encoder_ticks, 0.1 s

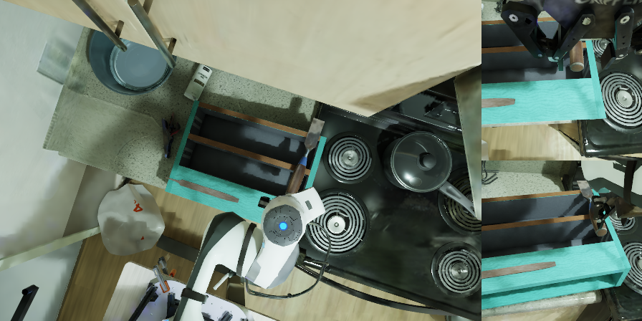R joints 25 1 -36 -116 -8 121 -8, 559 -139 269, 5 -14 -99, 2 -99 14, 61. Camera 597 6 1172, 4 2 -100, 35 -94 0
2328,2065,1638,727,1956,3429,1955,61

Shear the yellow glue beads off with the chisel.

2328,2069,1638,731,1959,3425,1952,62
